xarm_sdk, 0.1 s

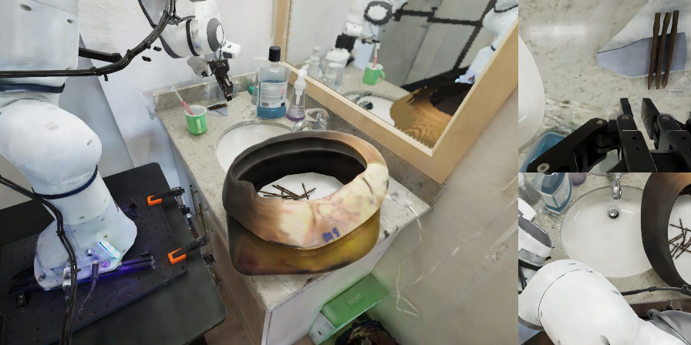R 541 387 62, 20 -1 -98, 7 100 0, 16. Camera 128 -498 565, 40 60 -69, 85 -52 3
arm.set_servo_cartesian([541.1, 386.6, 61.7, 179.9, 11.5, 176.2])
arm.set_gripper_position(158)

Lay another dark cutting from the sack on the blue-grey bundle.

arm.set_servo_cartesian([524.9, 335.0, 85.0, 180.2, 8.7, 175.3])
arm.set_gripper_position(157)
